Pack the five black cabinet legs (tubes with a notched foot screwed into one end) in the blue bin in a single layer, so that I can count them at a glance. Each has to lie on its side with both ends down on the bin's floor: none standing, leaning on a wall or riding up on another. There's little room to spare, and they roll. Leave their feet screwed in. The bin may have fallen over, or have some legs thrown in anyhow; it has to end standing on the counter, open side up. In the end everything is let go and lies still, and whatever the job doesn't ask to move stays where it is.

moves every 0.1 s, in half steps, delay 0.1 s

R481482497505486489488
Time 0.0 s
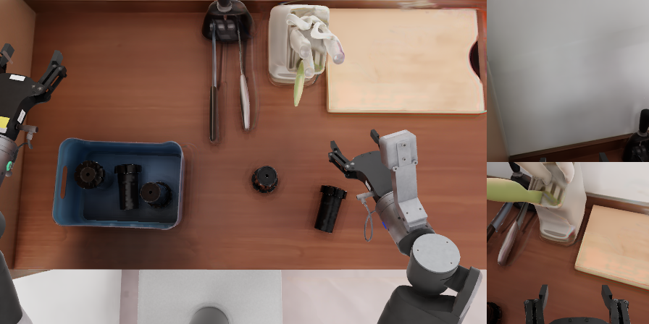C581 R552680291477557579596501527071e548672167 L421641316516523596599500484071e408672186

R462464491509474479488
R447456485513462466492
R437458483517456461500
R433466481516454459500
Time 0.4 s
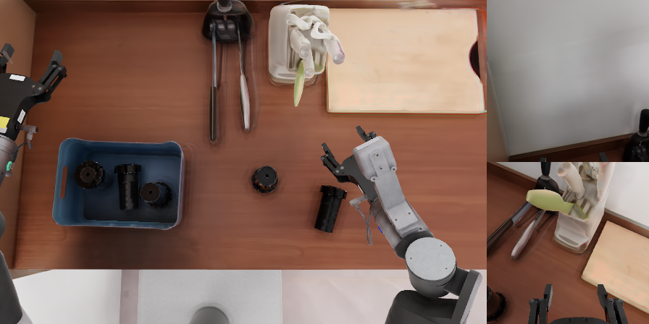C581 R543673289471556578587482546060e555670165 L421641316516523596599500484071e408672186

R433472481516452459500
R433476481516452459500
R433480481516454459500
R431482482516452459500
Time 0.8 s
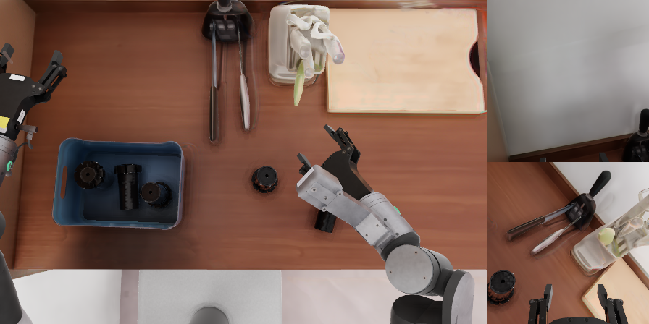C581 R530667286461556573558453567060e566664165 L421641316516523596599500484071e408672186

R431482484518452459500
R433484485518452459500
R431488484516452459500
R433490485518454459500
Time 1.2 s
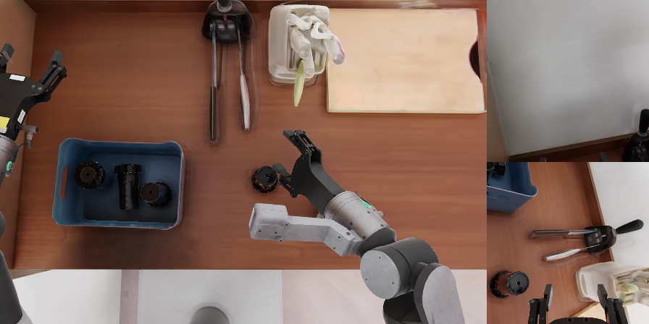C581 R515665282454560565516433573060e576657171 L421641316516523596599500484071e408672186

R431490484519452461500e543450561
R431492484519452461500e536450568
R435494485518452459500
R433498485518452459500
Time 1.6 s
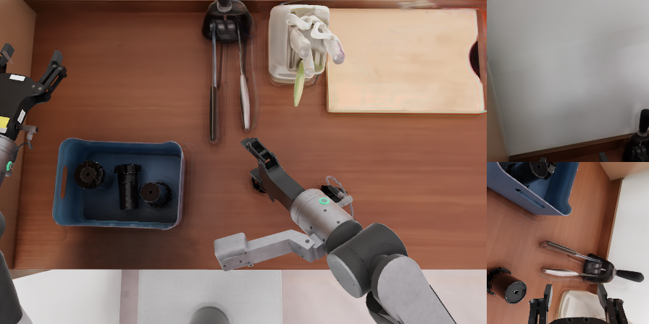C581 R502664278451566557472427562060e583649183 L421641316516523596599500484071e408672186

R432496488521452461500
R430500488519454463500e488472583
R430502488519454463500e482466587
R436508489518452459500
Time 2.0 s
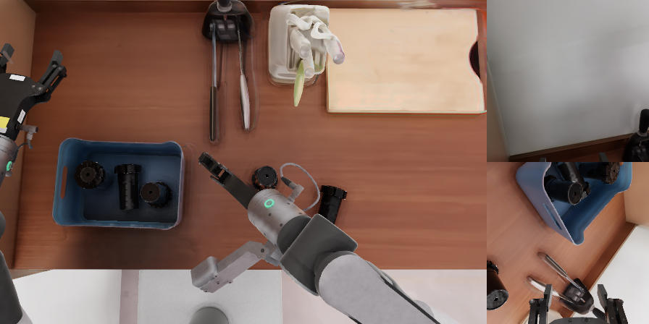C581 R488666274453573549434434536060e580645199 L421641316516523596599500484071e408672186

R432510488519452461500
R428512488519452461500e453472583
R427516486517452461500e452462586
R434518491519454461500
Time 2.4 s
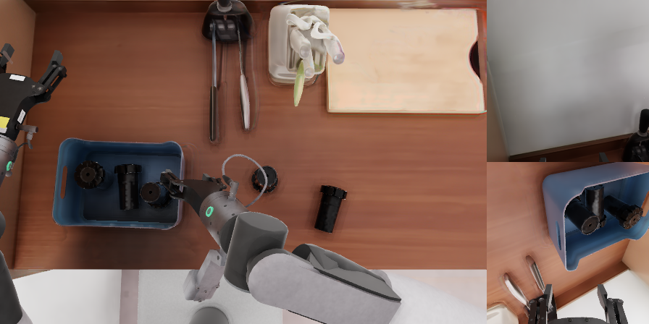C581 R475670271460581543411455501060e572641215 L421641316516523596599500484071e408672186

R432524488519454461500
R429534484519452461500e436450574
R434538489519454461500
R446538492516462467500
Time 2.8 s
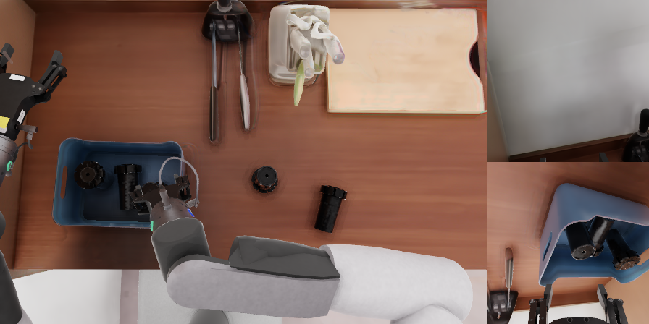C581 R461676268469585542407483466060e559633229 L421641316516523596599500484071e408672186

R454536490512470474500e443462540
R477522495506484485500e471466526
R495504505503496495500
R501500504
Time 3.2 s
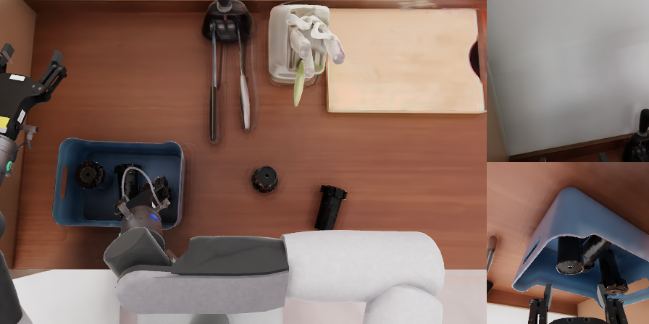C581 R454682267474587543414500450060e550628236 L421641316516523596599500484071e408672186

hold
hold
R502524500
R502546500
R503558495e502494502
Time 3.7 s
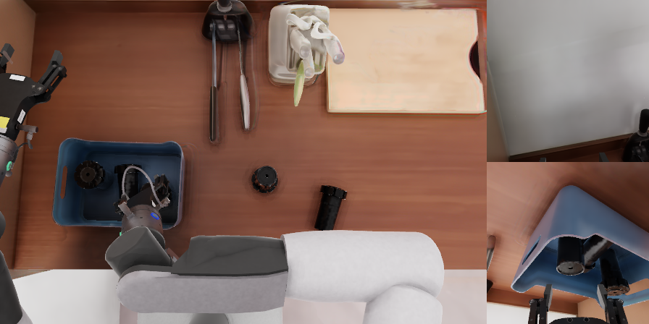C581 R454684267474586544414500450060e550628235 L421641316516523596599500484071e408672186

R503556495e501486506
R507544505
R504540501
R502536498
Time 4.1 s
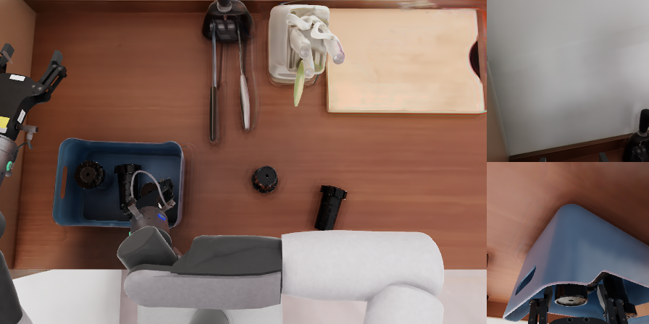C581 R454694267474586544414500450060e550628236 L421641316516523596599500484071e408672186

R499534496e495492505
R500520498498500500460e495486507
R502504502500500498460
R500498502500500500460
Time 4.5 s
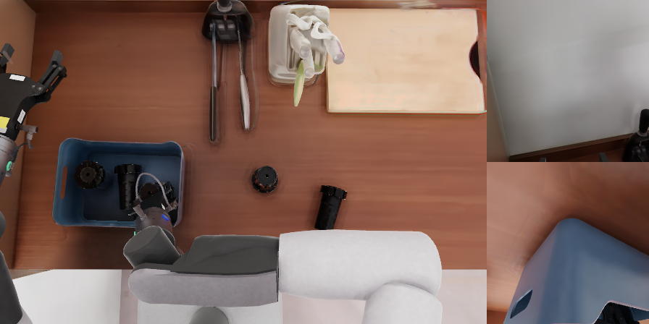C581 R454700267475587543413499450045e550628236 L421641316516523596599500484071e408672186

R498500500500500500460
R500500500500500500460
R500500502502500500460
hold
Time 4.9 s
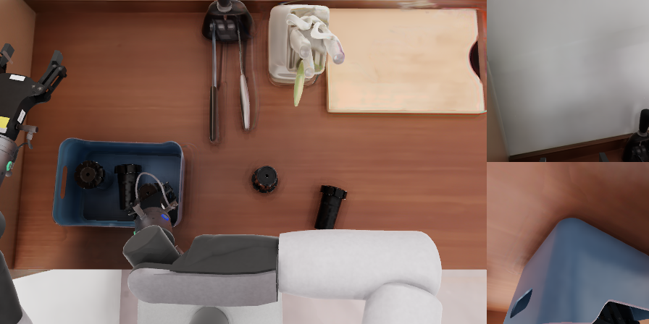C581 R454700267475587543413499450042e549628236 L421641316516523596599500484071e408672186

hold
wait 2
R500472498
R500444498
R494414503
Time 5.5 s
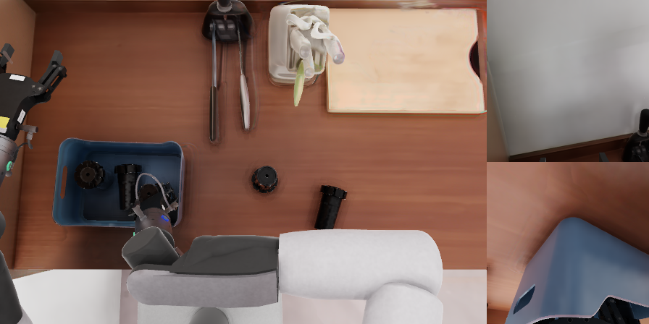C581 R455697266475587543413500450042e550626236 L421641316516523596599500484071e408672186

R497402507e503428520
R497394507e503414520
R500390512
R533412507487508508490
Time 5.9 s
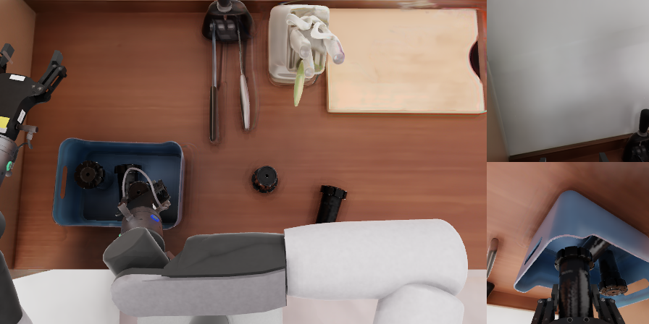C581 R455679266475587542413500450042e552614239 L421641316516523596599500484071e408672186

R567432503470518514490
R585458502460528520490e595450458
R580476493455530523490e590456451
R576488491452534521490
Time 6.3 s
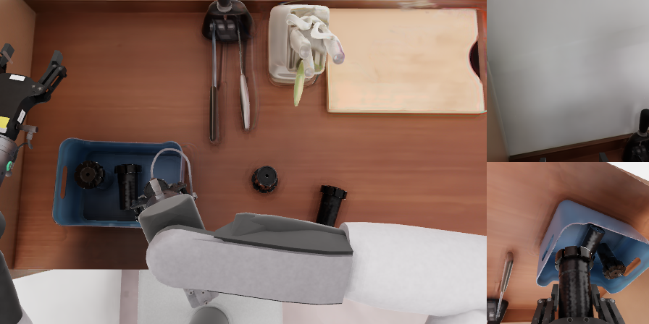C581 R466668263469593522409478464042e564606234 L421641316516523596599500484071e408672186

R567494486452536521490
R554498482453536523490
R548500481453538523490
R542502486454540521490e544498457
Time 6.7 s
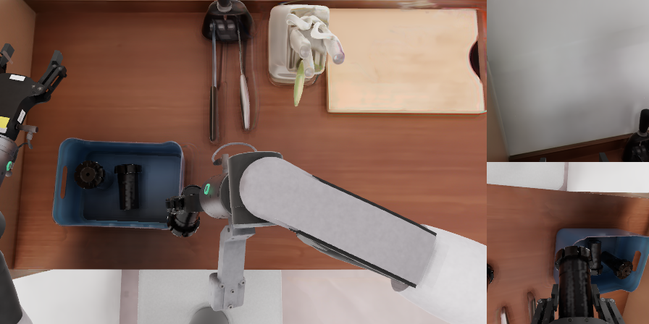C581 R478667258457590498410457499042e577605224 L421641316516523596599500484071e408672186

R539502488454540521490e538498458
R539506492456542518490
R535510493456544518490
R531520493456544518490
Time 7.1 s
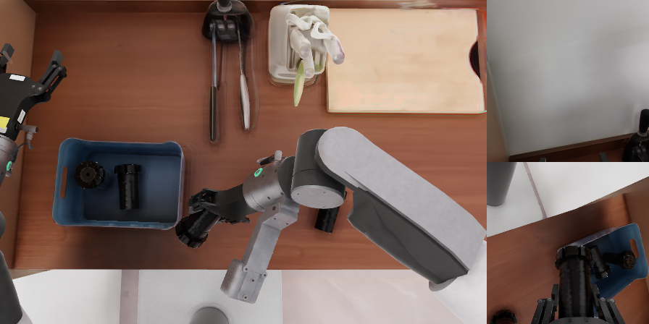C581 R486667254439578483425451544042e586607214 L421641316516523596599500484071e408672186

R530524498458546516490
R530534498458548514490
R530538500460550514490
R532552499461550512490
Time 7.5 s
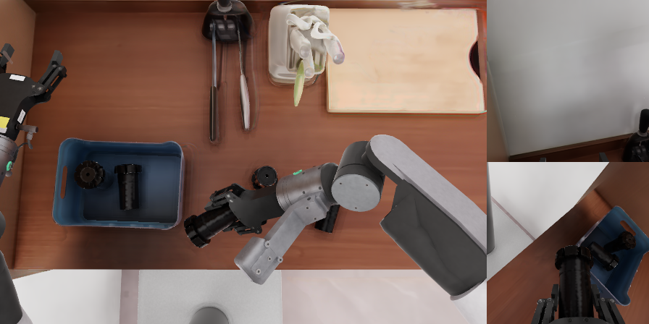C581 R490671254427566484448460575042e591609207 L421641316516523596599500484071e408672186

R532560499461550510490
R525578492461552508490
R521592489464552505490
R509586477472538504490
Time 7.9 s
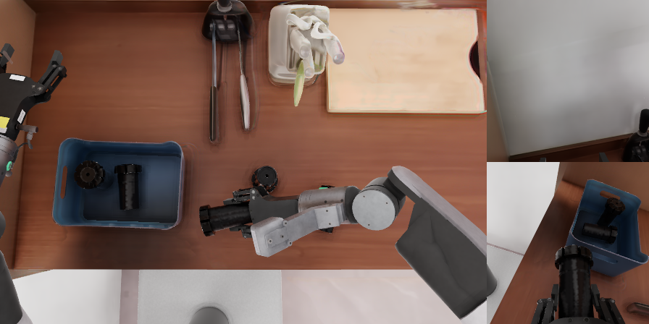C581 R496686255418557499488484598042e594613199 L421641316516523596599500484071e408672186

R498574474478528503490
R495540482488514502490e501522490
R496516488e501514492
hold
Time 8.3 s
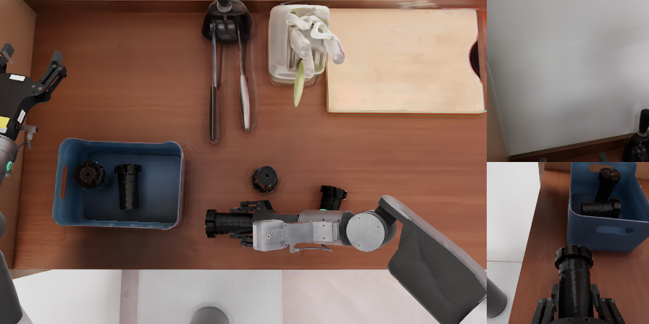C581 R496696251417556504500493600042e595616197 L421641316516523596599500484071e408672186

hold
hold
hold
hold
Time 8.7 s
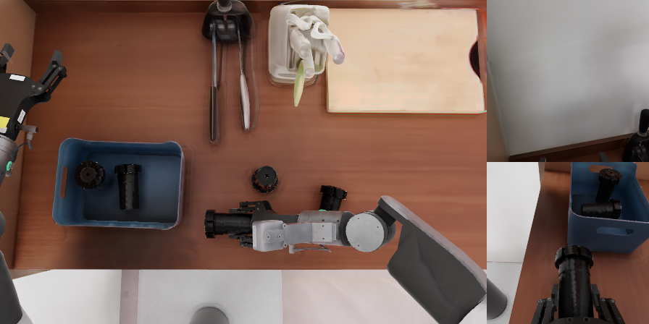C581 R495696251417556504500493600042e594617197 L421641316516523596599500484071e408672186

hold
R500518500
R500538500500502500490
R502532498
R501528494
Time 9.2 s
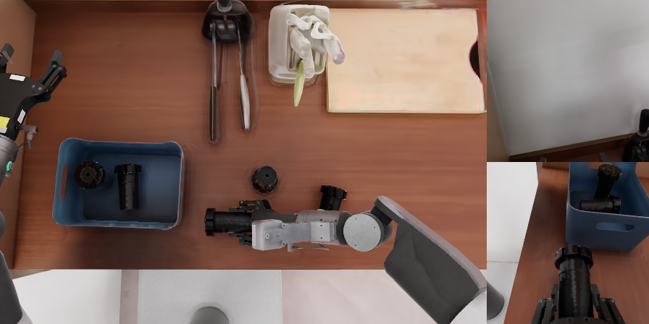C581 R495699252417556505501493600042e594618198 L421641316516523596599500484071e408672186

R500528498
R501530496
R502518498
R502514498
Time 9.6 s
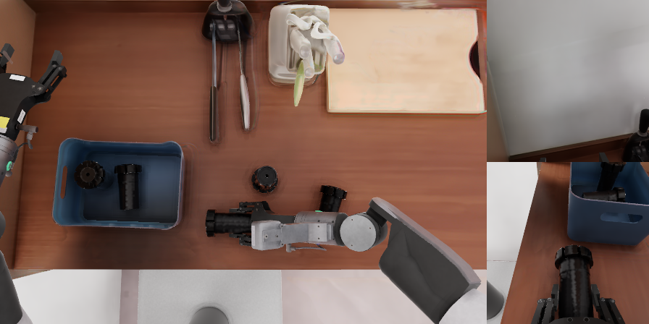C581 R495704251417556505501493600042e593620199 L421641316516523596599500484071e408672186

R500514498
R500512498
R502512498
R502514498
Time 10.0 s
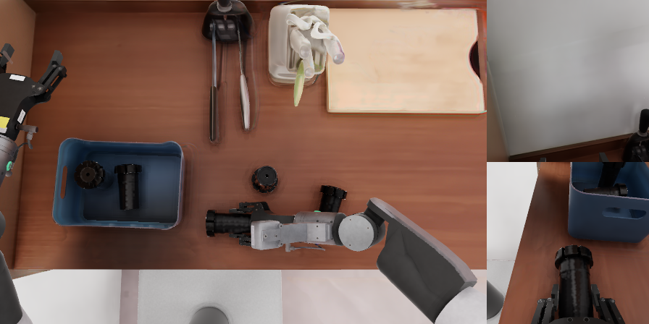C581 R495706251417556505501493600042e592621200 L421641316516523596599500484071e408672186

R502512498
R502512498
R502516498
R504514497
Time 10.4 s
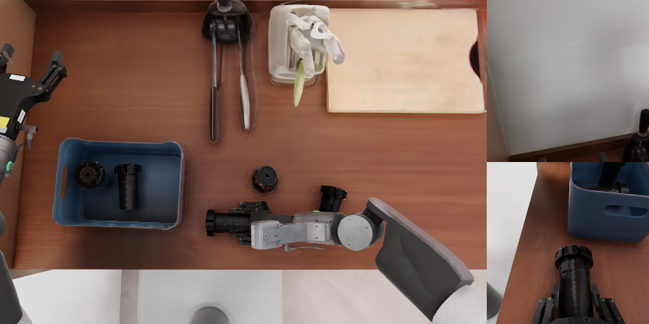C581 R495708252417555505501492600042e592622200 L421641316516523596599500484071e408672186

R505514495497502496514
R507512495497502496508
R505510495498500498505
R504502497
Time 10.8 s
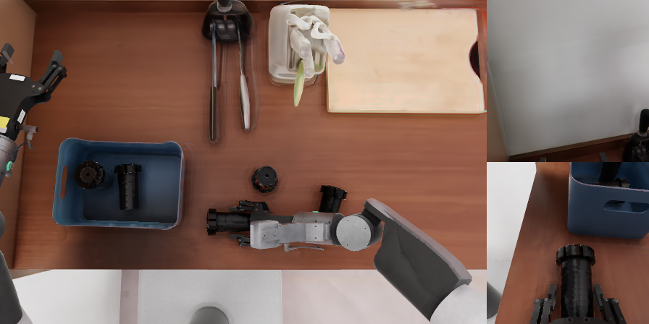C581 R495709251417556505501493600049e591622201 L421641316516523596599500484071e408672186

R502502498
hold
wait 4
R508476499
R514452500
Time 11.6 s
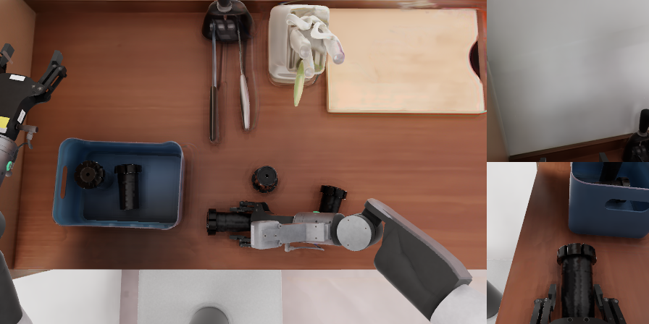C581 R495709251417556504501494600049e592622200 L421641316516523596599500484071e408672186

R519428505
R519416505
R488410504513486492518
R458408500522472485518
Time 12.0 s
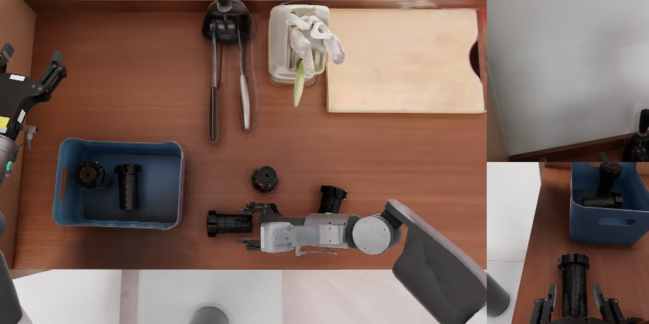C581 R498696250418558503499494600052e595616196 L421641316516523596599500484071e408672186

R430410502530460482512
R421422501533456479500
R416434504533454479500e462510574
R418446506533452477500e450510586
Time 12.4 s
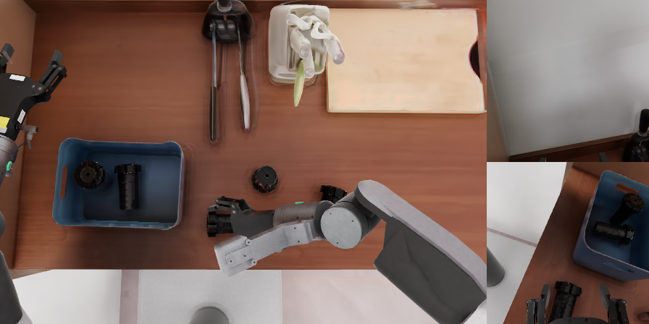C581 R485681249431572493466476591066e590613205 L421641316516523596599500484071e408672186

R418456508531452479500
R421462509531452479500
R426472519531454477500
R426480519531454475500
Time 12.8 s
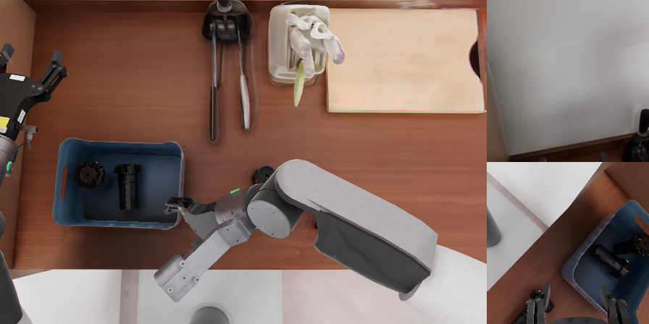C581 R472675250445583489437468571066e579613221 L421641316516523596599500484071e408672186

R426488523531454477500
R427492525533452477500
R429502528531454475500
R427506529531454475500
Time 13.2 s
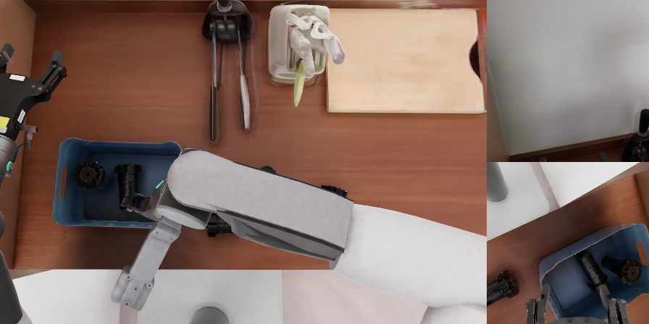C581 R459674255464593493413469538066e559607236 L421641316516523596599500484071e408672186

R428518533531456475500e374440536
R428526535529456476500e372440524
R445532536525464478500
R454536529520472485500
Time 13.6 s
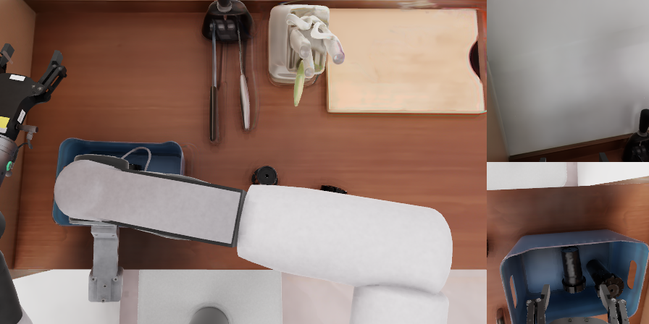C581 R445679261481598504402481503066e536598243 L421641316516523596599500484071e408672186

R476524514511486492500
R490508501e482488499
Re494486499
R499496504
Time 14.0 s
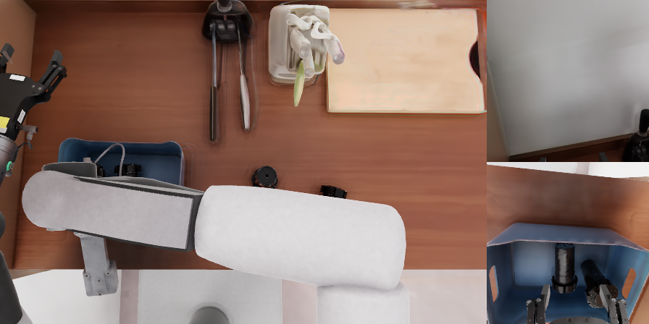C581 R441683263485599509401486493066e526597244 L421641316516523596599500484071e408672186

R498498502
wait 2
R498522502
R500548502
R504568497
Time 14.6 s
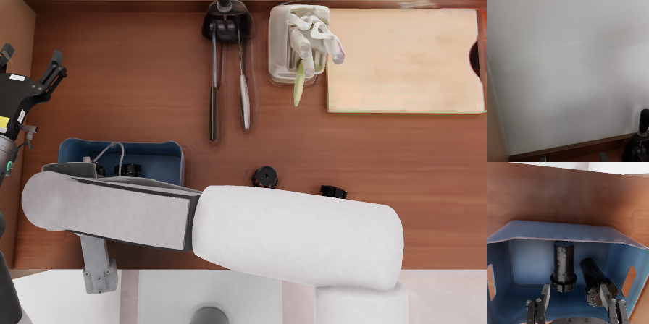C581 R440685264485598510401486493066e526598244 L421641316516523596599500484071e408672186

R501574496
R501572496
R503568495
R501556496
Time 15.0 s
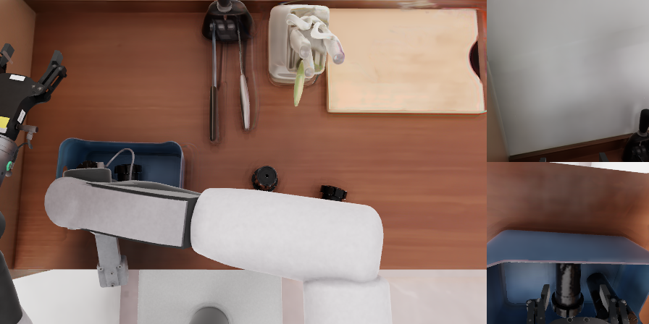C581 R440698264485598510401486493066e524605244 L421641316516523596599500484071e408672186

R501548496
R501540496e499538496
R502538498e501540496
R499524494496500501460
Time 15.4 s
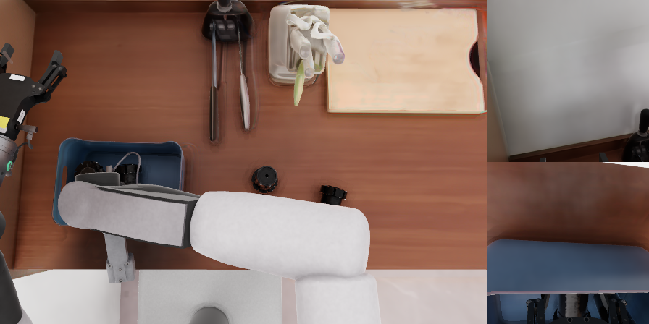C581 R441707264486598510401487493066e522610243 L421641316516523596599500484071e408672186

R499508496498500500460
R497500496500500502460
R497500496500500502461
R499500496498500500461
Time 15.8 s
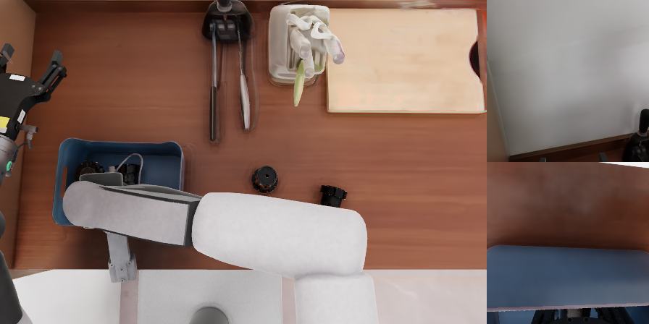C581 R441709264486598510401486493041e522613243 L421641316516523596599500484071e408672186

R500500498498500500461
hold
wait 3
R500474500
R500448500
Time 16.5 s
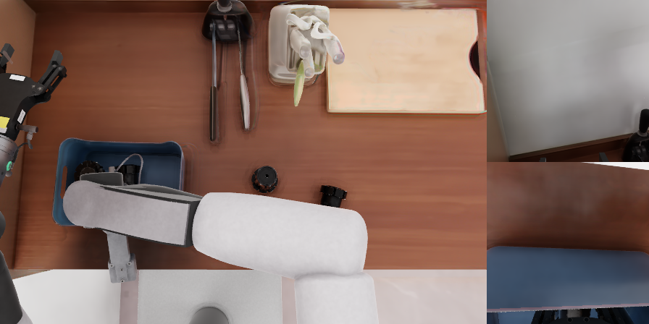C581 R441709264485599509401486493041e523612243 L421641316516523596599500484071e408672186

R499420504
R499408504
R499400504
R499400504
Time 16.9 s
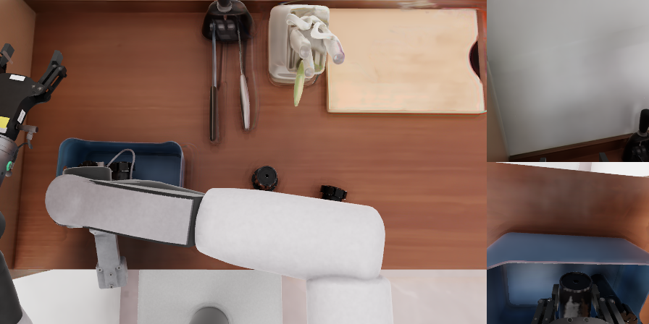C581 R441694263486599508401486494041e525605244 L421641316516523596599500484071e408672186

R489420524515484504490
R481442539525470508490
R479466539529458508490
R480478541531452508490e512474498
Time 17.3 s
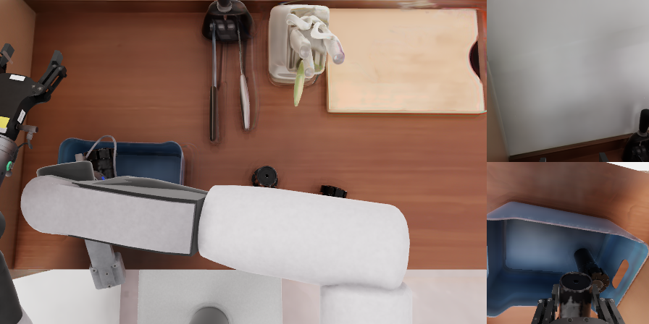C581 R438680268479596517404484477041e528598244 L421641316516523596599500484071e408672186

R486486530531448504490e514482498
R493488523530448500490
R501494510525448494490
R511498505525446488490
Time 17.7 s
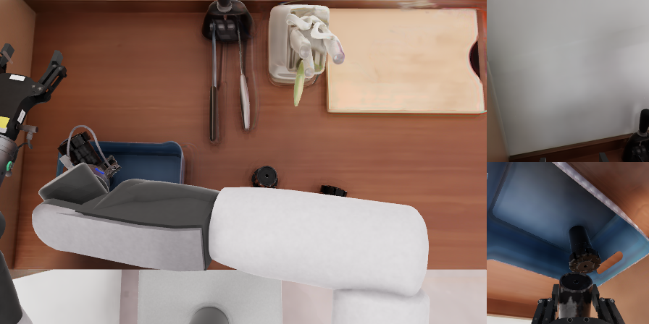C581 R434676274468591528421491439041e531594243 L421641316516523596599500484071e408672186

R523500503524446482490
R533504501523448479490e518496497
R549508507522452471490e516492498
R559512506518456467490
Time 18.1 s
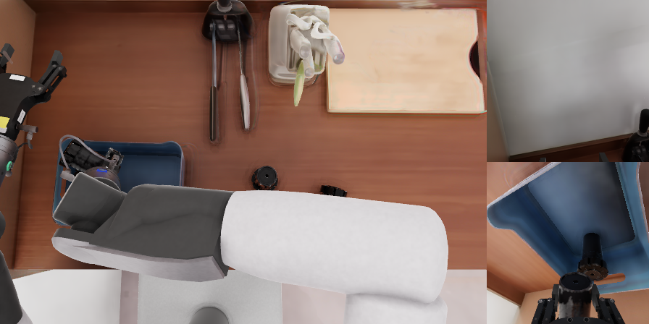C581 R439677275469590531452513413041e533591243 L421641316516523596599500484071e408672186

R575508516521460463490
R586504524522466458490
R580498525519476463490e488432484
R568494525516482469490e481430480
